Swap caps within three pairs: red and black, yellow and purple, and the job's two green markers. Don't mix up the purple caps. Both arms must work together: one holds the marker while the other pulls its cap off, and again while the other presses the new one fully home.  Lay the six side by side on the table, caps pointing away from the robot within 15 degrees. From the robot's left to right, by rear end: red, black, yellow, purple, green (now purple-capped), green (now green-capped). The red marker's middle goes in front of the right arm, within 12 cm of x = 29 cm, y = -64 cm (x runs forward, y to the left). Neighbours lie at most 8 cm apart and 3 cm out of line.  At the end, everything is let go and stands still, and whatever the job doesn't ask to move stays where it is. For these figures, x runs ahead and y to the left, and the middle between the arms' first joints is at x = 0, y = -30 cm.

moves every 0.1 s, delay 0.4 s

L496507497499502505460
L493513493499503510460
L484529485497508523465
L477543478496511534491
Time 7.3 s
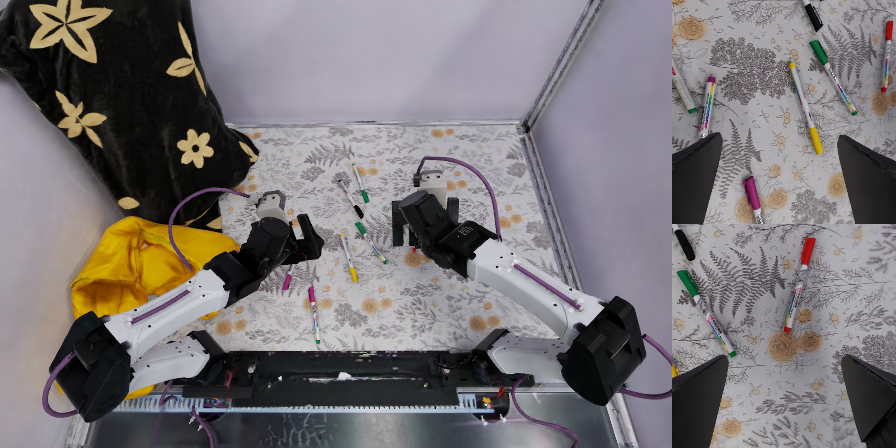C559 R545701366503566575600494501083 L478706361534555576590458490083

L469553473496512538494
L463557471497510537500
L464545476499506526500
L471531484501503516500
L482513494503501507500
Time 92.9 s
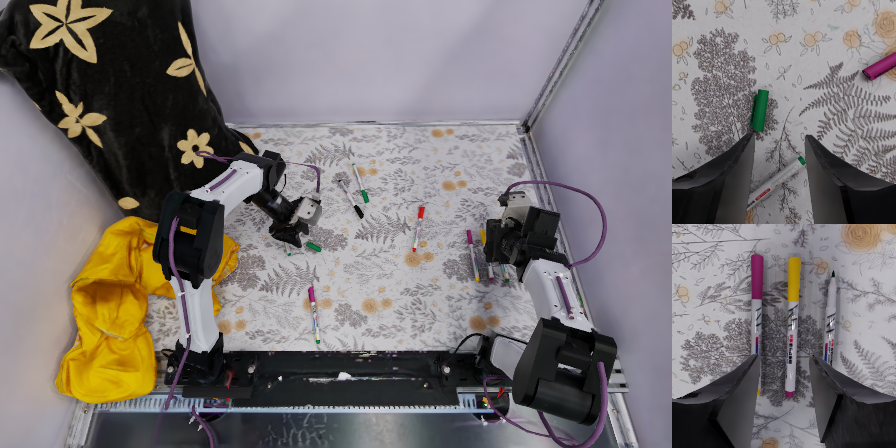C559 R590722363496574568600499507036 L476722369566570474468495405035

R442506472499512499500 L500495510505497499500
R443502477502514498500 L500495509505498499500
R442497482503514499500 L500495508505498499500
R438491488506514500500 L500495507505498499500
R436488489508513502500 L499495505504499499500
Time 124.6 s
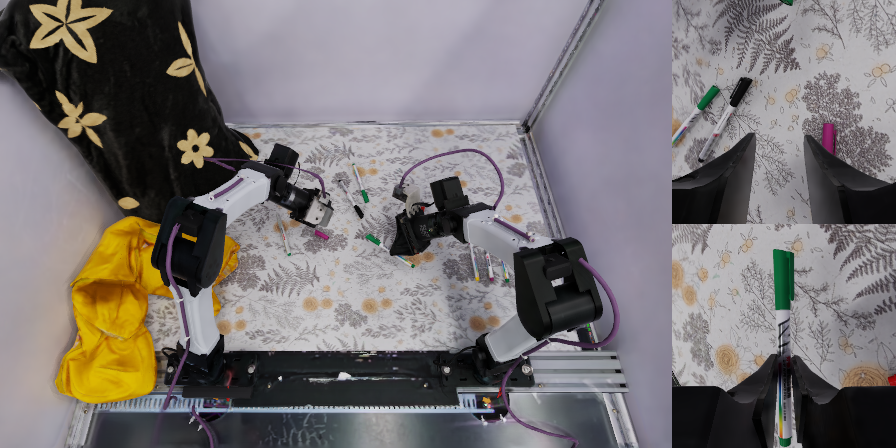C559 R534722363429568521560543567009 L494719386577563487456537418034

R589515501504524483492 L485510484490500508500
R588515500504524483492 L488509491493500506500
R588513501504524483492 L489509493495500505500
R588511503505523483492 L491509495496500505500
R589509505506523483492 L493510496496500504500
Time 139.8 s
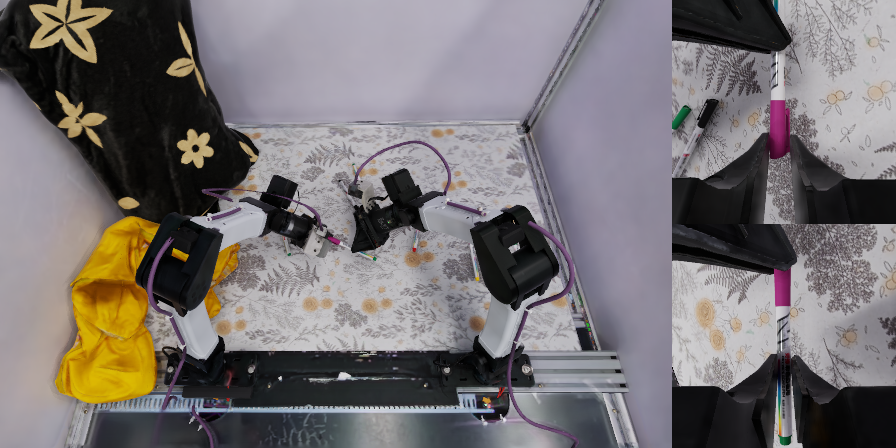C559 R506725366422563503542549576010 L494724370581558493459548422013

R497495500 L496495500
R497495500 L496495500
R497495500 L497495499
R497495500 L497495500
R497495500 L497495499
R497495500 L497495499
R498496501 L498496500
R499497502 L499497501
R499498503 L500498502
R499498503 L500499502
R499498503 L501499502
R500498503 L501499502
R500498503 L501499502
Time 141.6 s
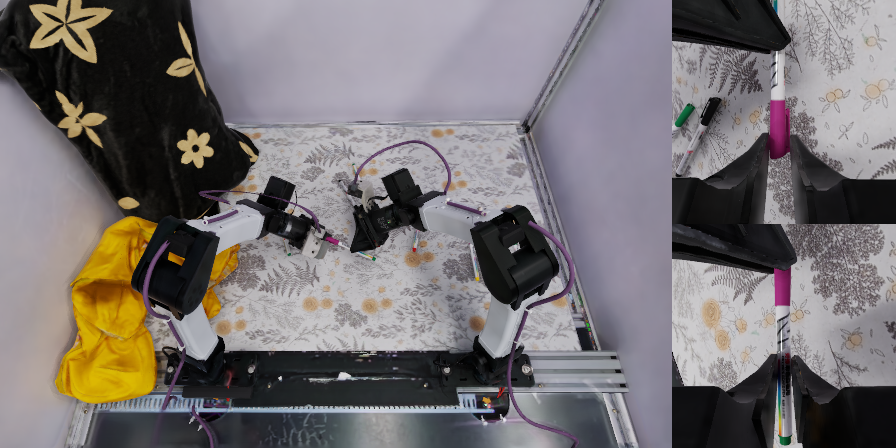C559 R506724366421561501540550576010 L493723370582557494460550423013

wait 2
L500500500499500500521
L500500500499500500521
L500500500499500500520
R500501498
R501502497
R501502497
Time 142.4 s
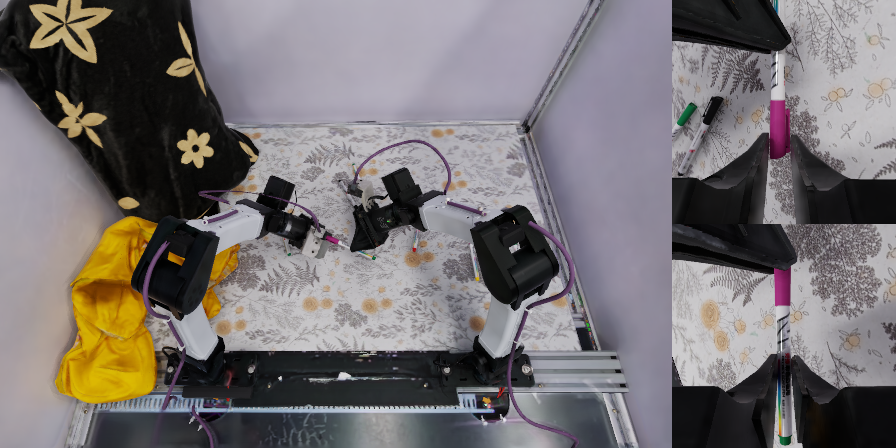C559 R506724366421561502540550577010 L493723370582557495460550423023

R502502497
R507502494 L496498501
R512502491 L493496501
R521502486 L490494501
R529502481 L486493502
R550501483501508496492 L486491502
R566501486503515494492 L486489501
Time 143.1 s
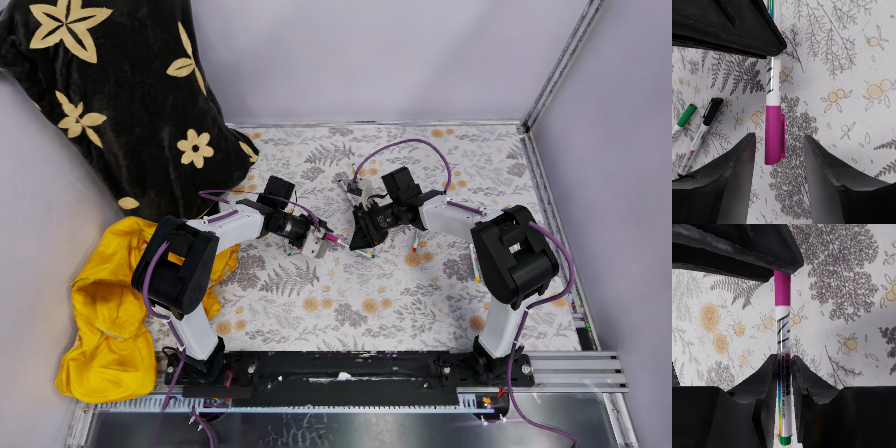C559 R505723367421561503540549577010 L493722370582557494460550423034

R580503489504522490492 L491491500
R587505496506527487492 L494494498
R588509498506529485492 L497496498
R590514496504530484492 L498497498
R590516495503530483492 L498497499
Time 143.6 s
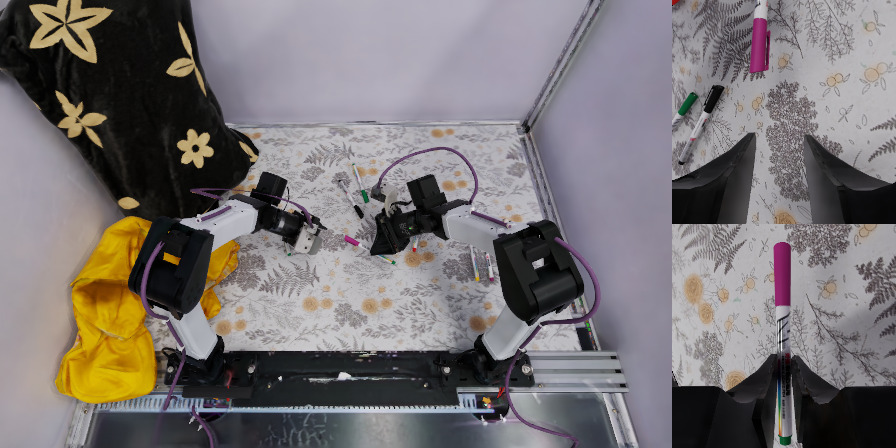C559 R522723364424563513550545574010 L489721371582557494460550423034

R591516494503530483492 L498496500
R590516493503530484492 L498497500
R589516493503530484492 L499497500
R588515494504529484492
R587513497505528484492
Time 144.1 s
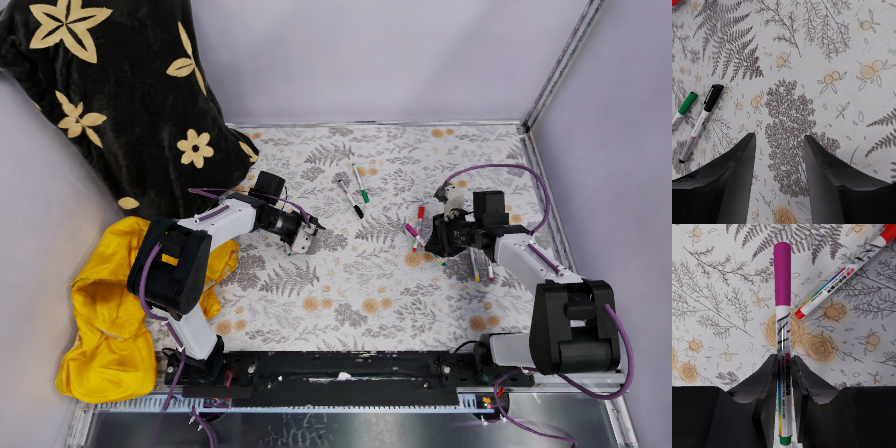C559 R557723366447570548582527551010 L488720371582557494460549423034

R576516500505524486492
R564518502505520488492
R538526502503511492492
R518532501502505495492
R506528501501502497492
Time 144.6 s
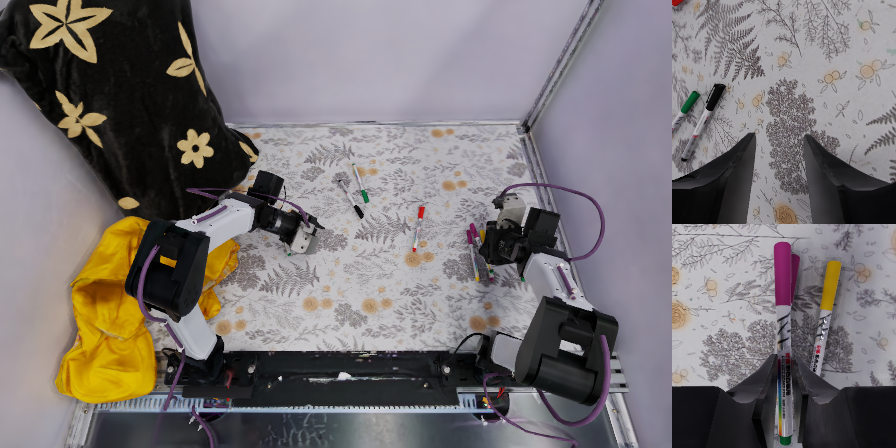C559 R592726365484573567599509514010 L488719371582557494460550423034

R503522502502501497492
R503512503502501498492
R502507502
R500506500
R499507498
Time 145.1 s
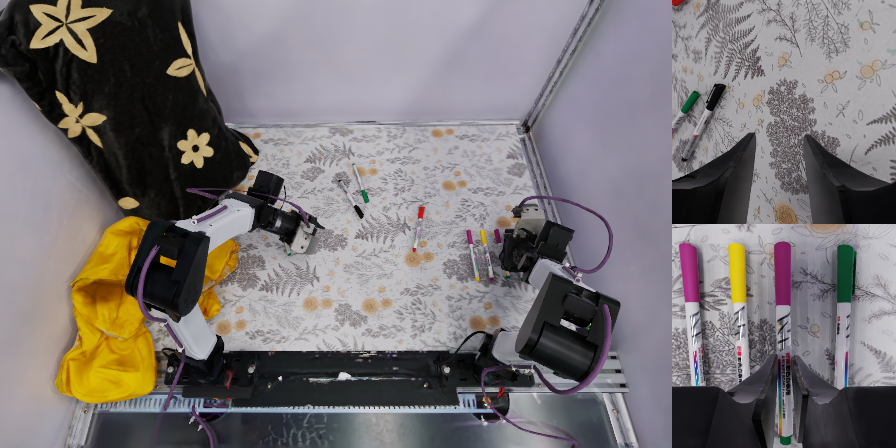C559 R604735365499573569600502500010 L488719371582557494460550423034

R498508496
R498508495
R498508495
R499505497
R500502499
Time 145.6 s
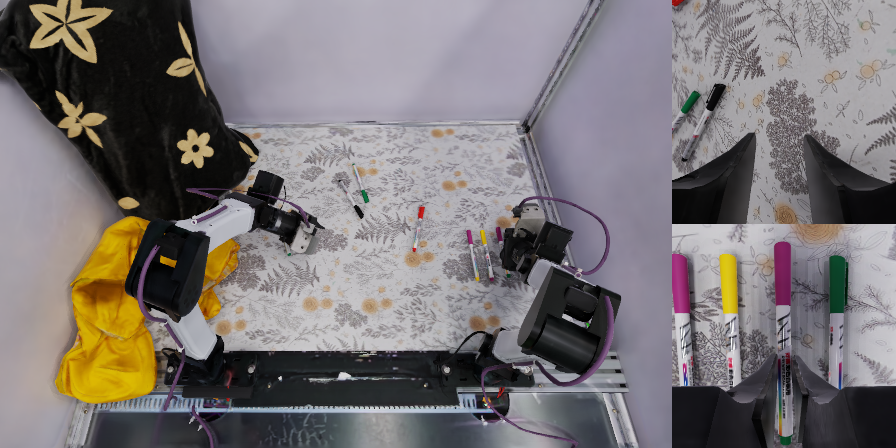C559 R606735366500570571600499500010 L488719371582557494460550423034

hold
hold
hold
R499500499500500500520
R499500500500500500520
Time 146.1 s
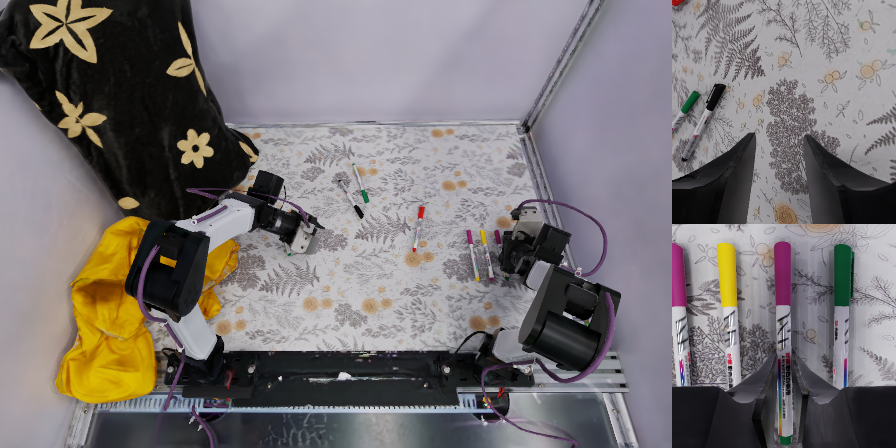C559 R605737365500571570600500500010 L488719371582557494460550423034

R499500500500500500518
hold
hold
hold
hold
R499485500
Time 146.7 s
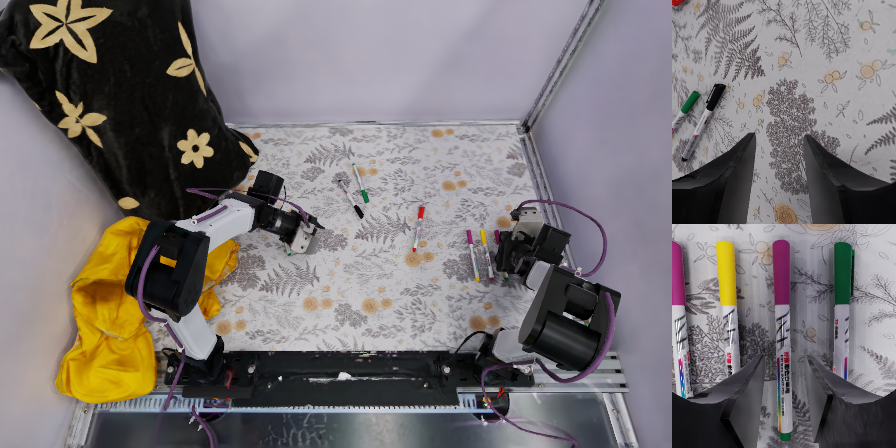C559 R605738365501571570600500499029 L488719371582557494460550423034

R500470500
R500456500
R501446503
R490463504499501501508
R478484502496503503508
R457500506494506504506
R446502514495511504500
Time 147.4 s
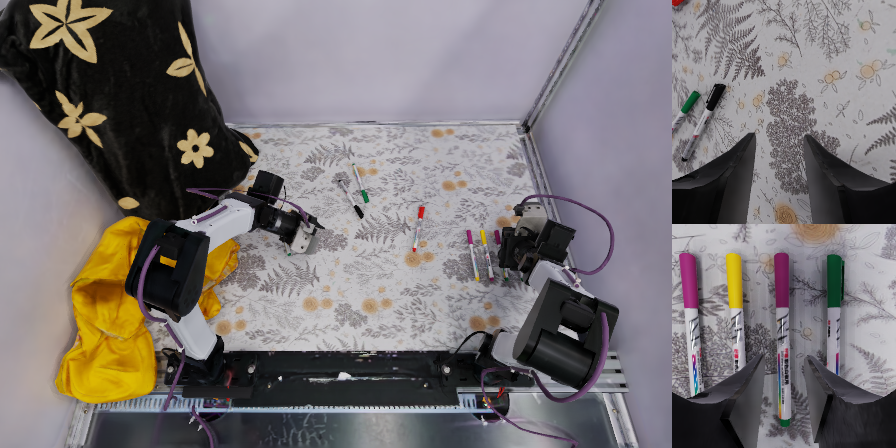C559 R606729366502570572600498500029 L488719371582557494460550423034

R438498522498516503500
R438496527500521502500
R442493533502525502500
R444488539504527501500
R448493539506526501500
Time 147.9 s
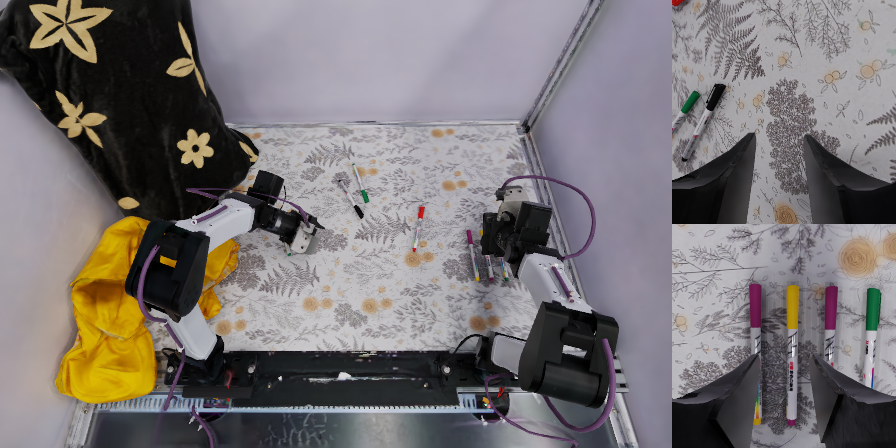C559 R590723370499571570600498503036 L488719371582557494460550423034

R451501536505524501500
R468512524504520500500
R482516518503516500500
R497508512504512500500
R502497512505509500500
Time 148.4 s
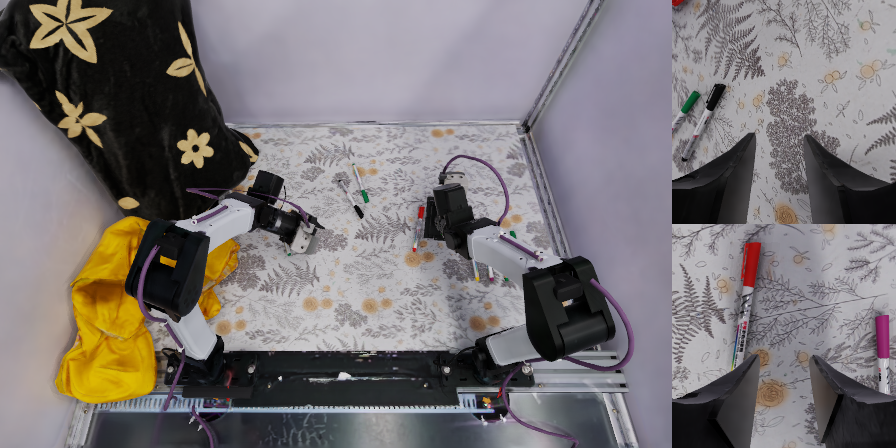C559 R560725381507573568600499490036 L488719371582557494460550423034

R502490512506506501500
R501489511505505500500
R501490510504504500500
R502491509504504500500
R501493507503503500500
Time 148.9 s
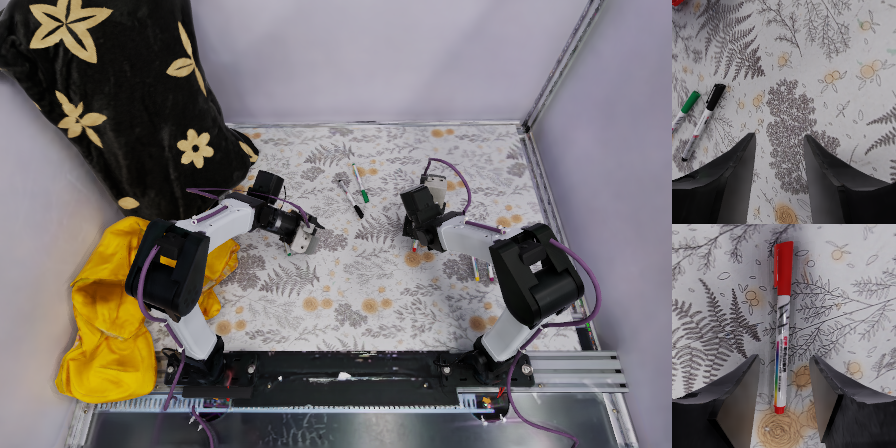C559 R553732384516574566598498479036 L488719371582557494460550423034

R502497503
R502499501
hold
hold
hold
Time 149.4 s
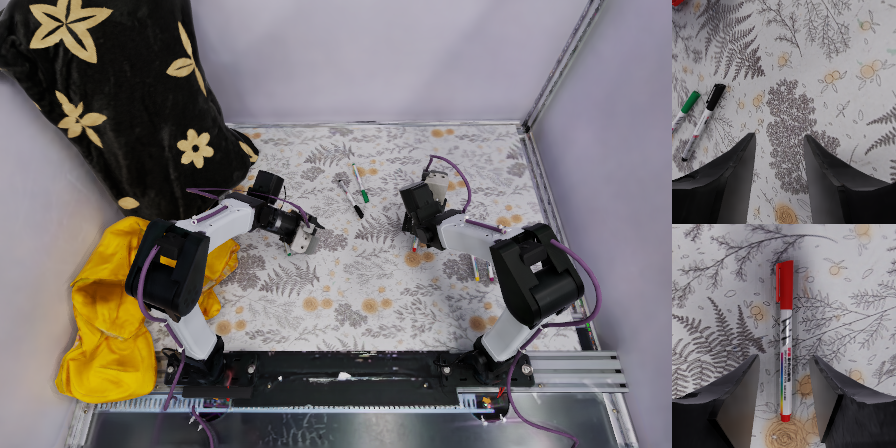C559 R553730386517571568597500475036 L488719371582557494460550423034

R500509499
R500519499
R500524499
R501527496
R502523494
R502518495
R501512496
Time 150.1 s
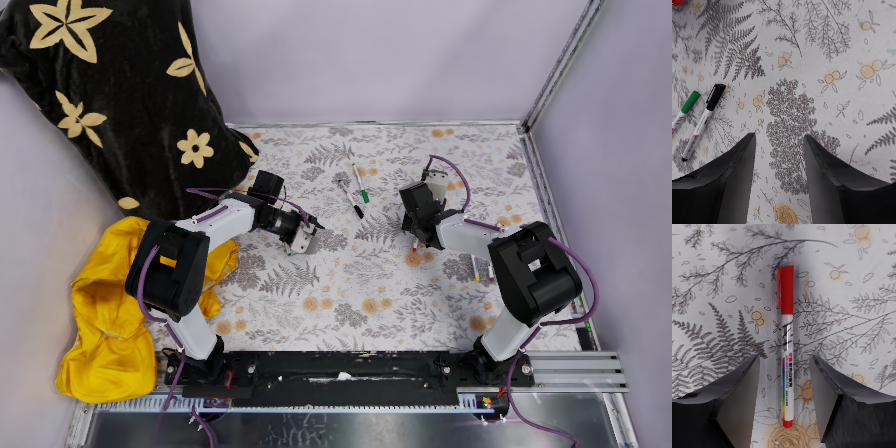C559 R553731388518571569597500475036 L488719371582557494460550423034

R501509495
R502508494
R503508493
R503509492
R503509492
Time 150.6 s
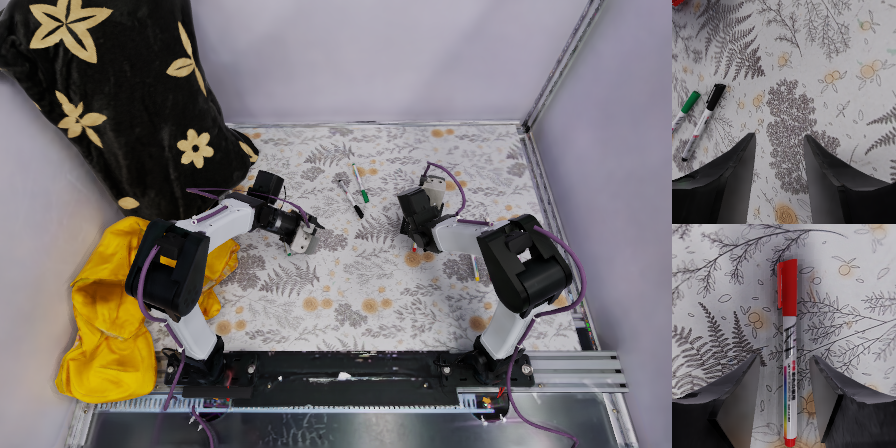C559 R553736388518570569597500475036 L488719371582557494460550423034

R503508493
R501505496
R500502498
hold
hold
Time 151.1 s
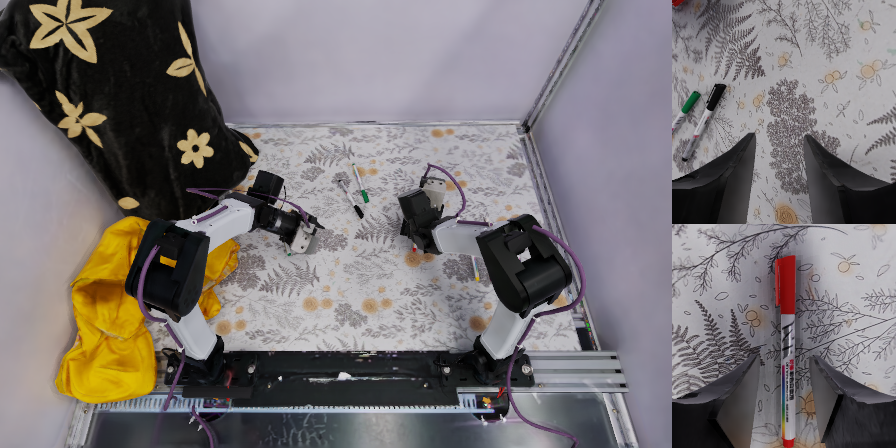C559 R553737387518571569597500475036 L488719371582557494460550423034

hold
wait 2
R500499500500500500464
R500500500500500500464
R500500500500500500477
R500500500500500500492
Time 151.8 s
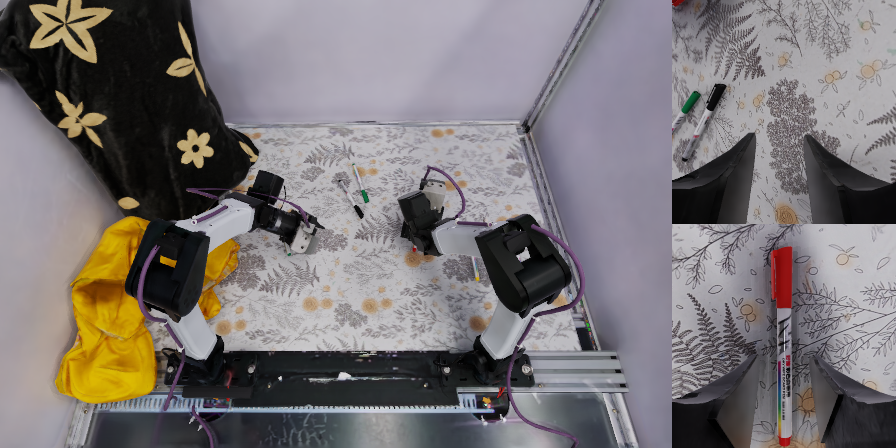C559 R553738386518571568597500475036 L488719371582557494460550423034

R500500500500500500492
R500500500500500500492
R500483500
R500467500
R500452500
R499438503
R490450500501494503492
R483471492497487505492
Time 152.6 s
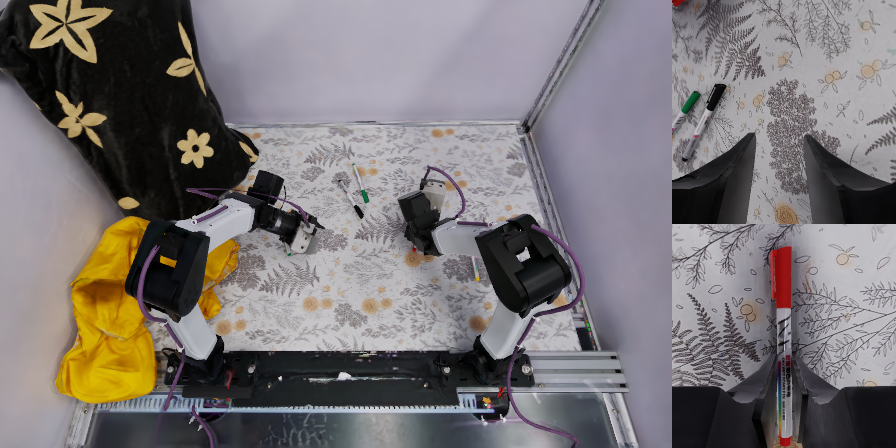C559 R553738386518571568597499475010 L488719371582557494460550423034

R467492480493473509492
R450500474490459513492
R437500470490448517492
R429496469491441521492
R424492469493438524492
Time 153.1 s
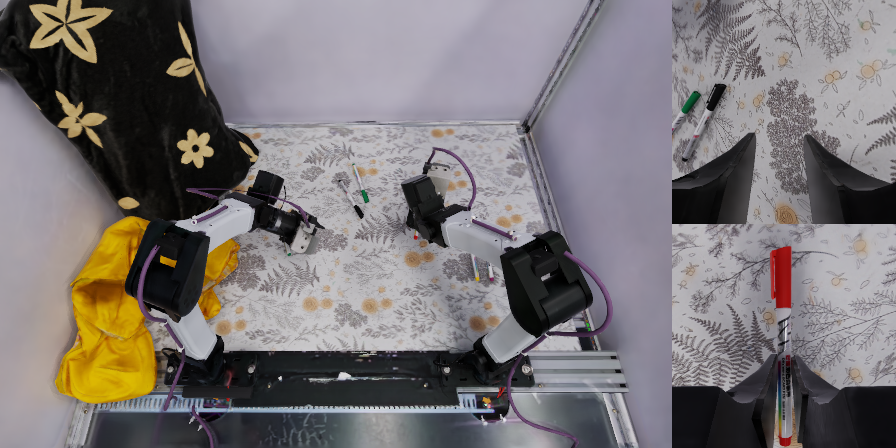C559 R551723387513570570598503479010 L488719371582557494460550423034

R423491468493436525492
R424492469493437526492
R424489470494438526492
R436485473496448524492
R448483473497457521492
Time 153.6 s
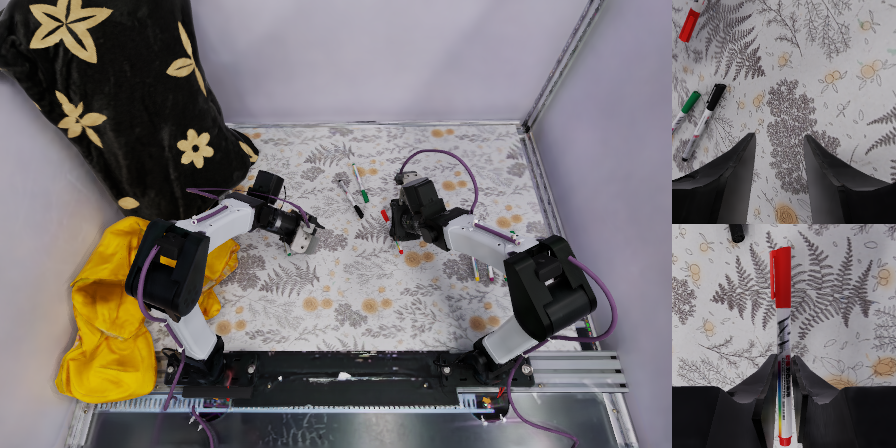C559 R531726377464577552592523530010 L488719371582557494460550423034

R467484478498470515492 L501497498502499503512
R481485485499481511492 L503493496503498506512
R490486490500488508492 L508500498503498506509
R493487493500491506492 L512507500503498505500
R494488495500493506492 L513515504502498503500
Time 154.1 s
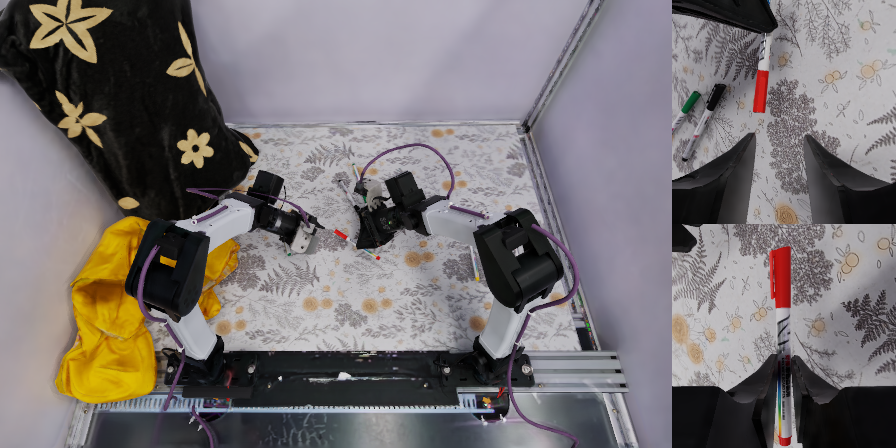C559 R509727369428568513555545571010 L488719371582557494460550423035

R494489495499494505492 L512521506501497503500
R494489497500495505492 L506522504499497503500
R496492498500496504492 L502520501498498503500
R498495499500498502492 L497516499498498503500
R500498499 L496515497498498503500
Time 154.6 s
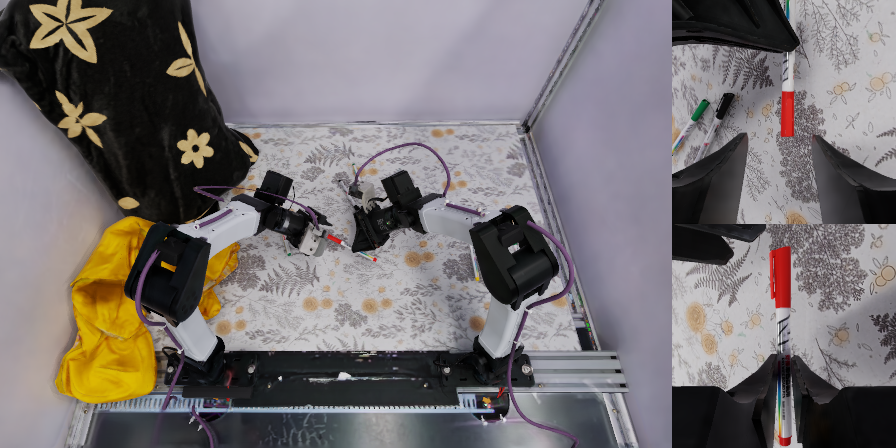C559 R507726367424564505545548575010 L492718371581559496459552425045

L496515497498498504500
L495516496498499504500
L495515495497499504500
L496512495497500503500
L498507496
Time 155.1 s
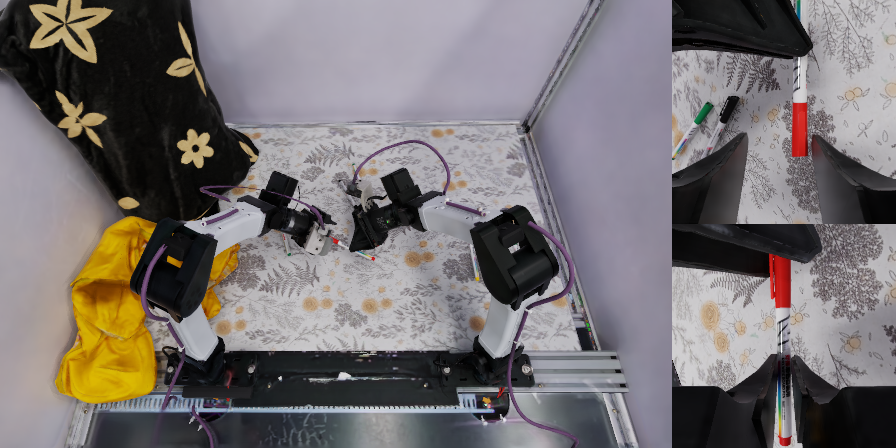C559 R505724366421561502540549577010 L495720372581559498460553426045

L500502498
L500501498
L500500498
hold
hold
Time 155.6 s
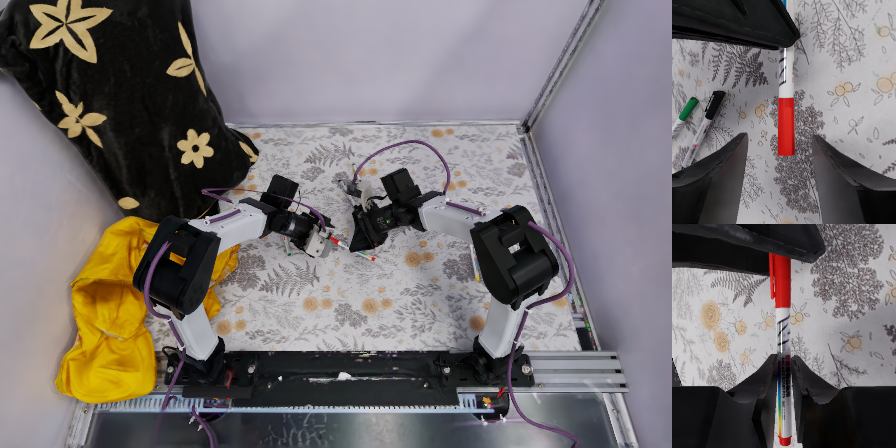C559 R505724366421561502540550577010 L493723372579561498459550424045

hold
hold
hold
hold
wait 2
L500499501501500499460
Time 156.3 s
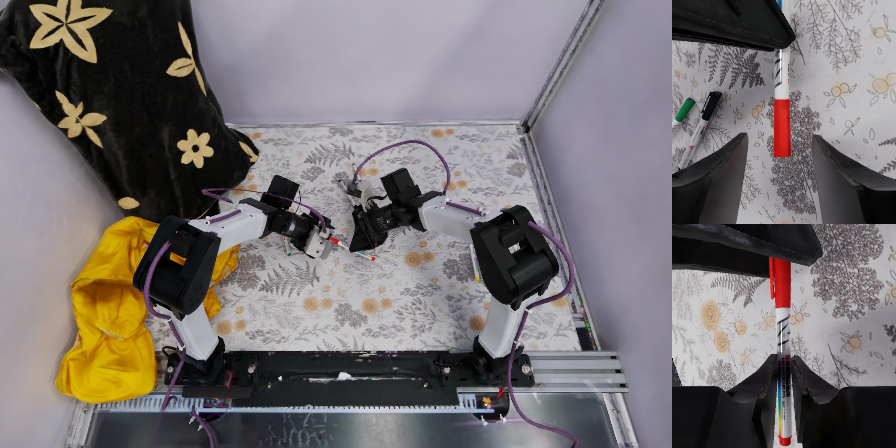C559 R505724366421561502540550577010 L493724371579561497459549424045

L501499501501500499460
L501499501501500499467
L500499501501500499490
L500499501501500499490
L501499501501500499490
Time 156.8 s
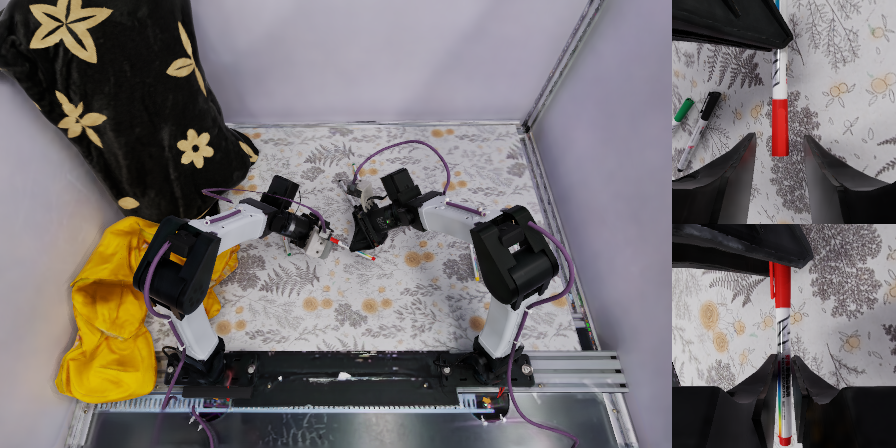C559 R505724366421562502541549577010 L493724371579562497458549424022

R503502497498500499492 L497500504501498500490
R507506493496501498492 L493501506501497502490
R510509488493501497492 L489502510502496503490
R513512483491501495492 L486503512503495504490
R515514480489501494492 L483504514503494505490
R518517477488501493492 L481505516503493506490
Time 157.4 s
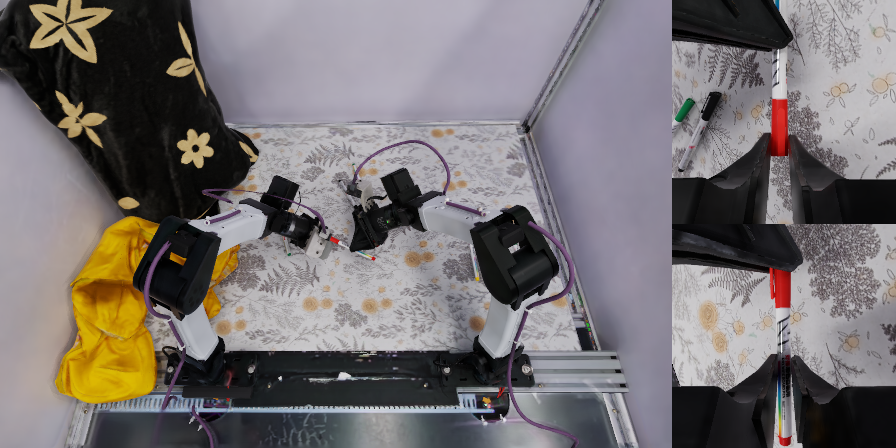C559 R505724366422562502541549577010 L493724371579561497458550424011

R520518475487501493492 L478505518503492507490
R522518474486502492492 L476505519503491507490
R523519472486502492492 L475505520503491507490
R524520471485502492492 L475505520503491507490
R517516474488500494492 L482502515503495505490
R512509482493500496492 L490501508502498503490
R507500491500498500492 L495498502500502500490
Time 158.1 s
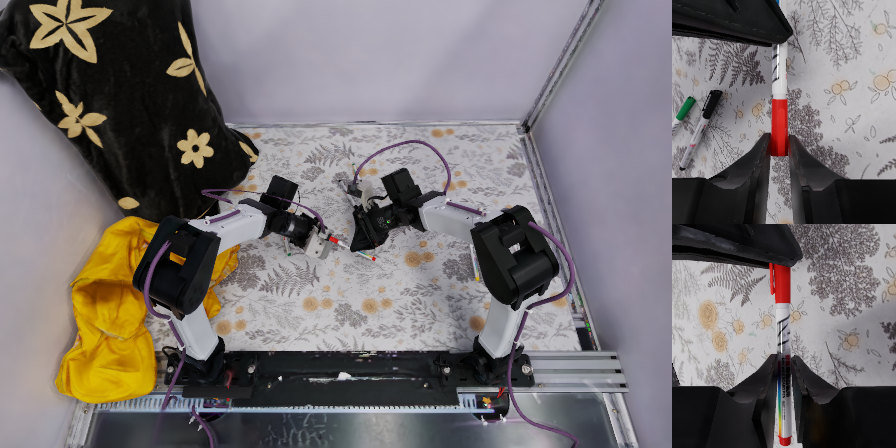C559 R507725366422563502542550576010 L492724372578562499459550424011

R504493497505497504492 L497496498498504498490
R502489501509497506492 L500495495497506496490
R500487504511496507492 L504492493496507494490
R499491502508496506492 L504492496497505495490
R498496499505496505492 L504491499498503496490
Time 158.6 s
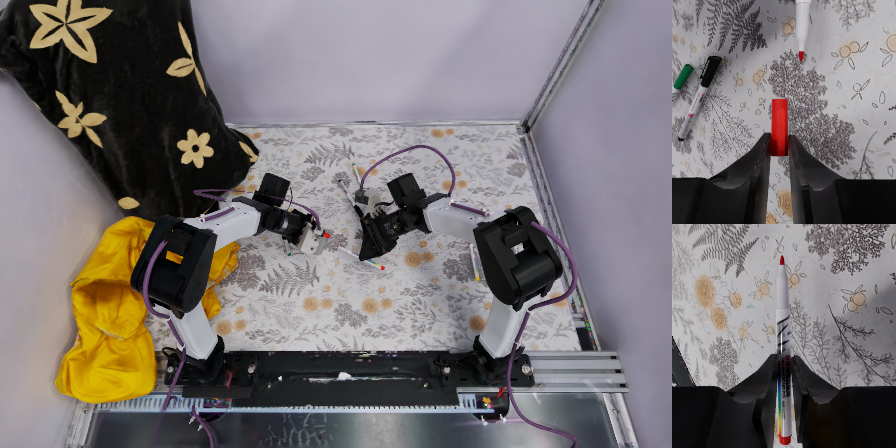C559 R511727362425566498546554570010 L487725376576565504460551424011

R499500495502496503492 L503491502499502497490
R500502494501496502492 L502491504499501497490
R500502493500496502492 L502491505
R500502493500496502492 L502491505
R500502494500497502492 L502493504
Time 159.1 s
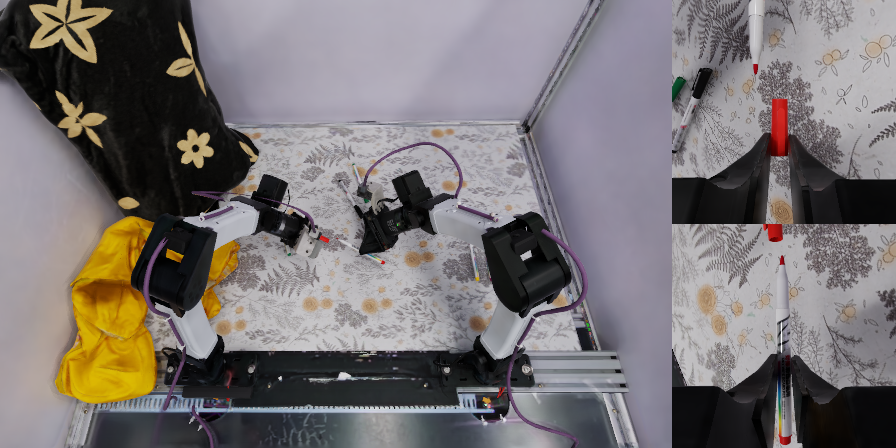C559 R511723364423563504544549575010 L487726373578563498458550424011

R500501496 L501497501
R500500498
hold
hold
hold
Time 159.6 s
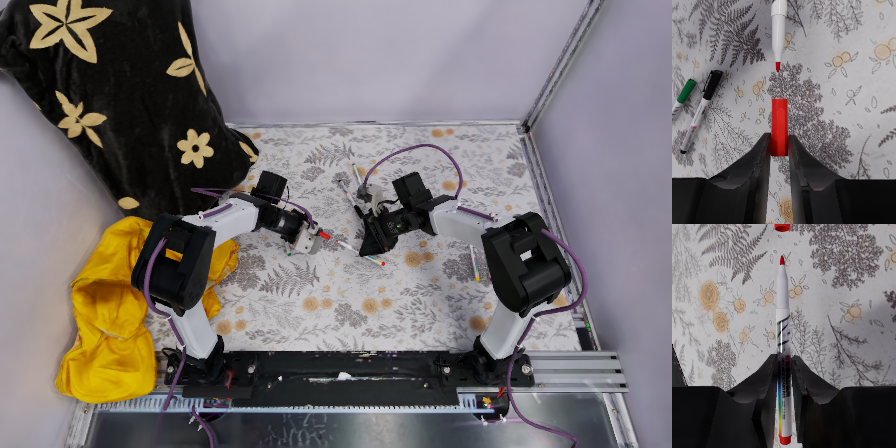C559 R511724363422562502541550577010 L488723374579561498459551424011

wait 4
R512502501501506497492 L499501503495500503490
R524502502502512494492 L497503505489500506490
R549504505505527488492 L494508508476500514490
R568506510508539482492 L488515505464499520490
R584508513511549478492 L485525499461499522490
